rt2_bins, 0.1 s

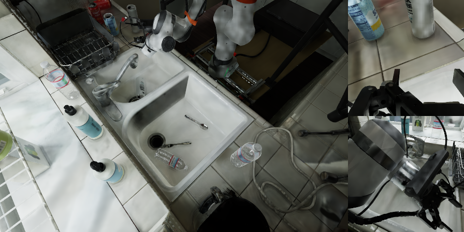R 342 -373 56, -6 -88 -47, -94 21 -26, 76. Camera 737 434 723, -28 -36 -89, -78 62 0

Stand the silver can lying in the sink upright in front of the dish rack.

0 130 132 125 131 125 128 35
